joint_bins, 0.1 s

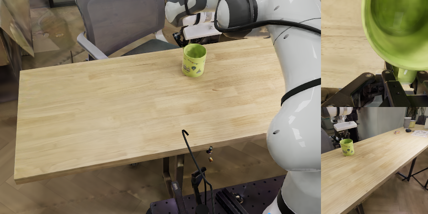R joints -2 68 3 -61 -4 138 -1, 798 7 51, 14 1 -99, -5 100 1, 18. Camera -330 395 920, 69 -17 -71, -24 -97 0

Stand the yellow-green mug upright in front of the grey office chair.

128 128 128 128 128 128 128 0
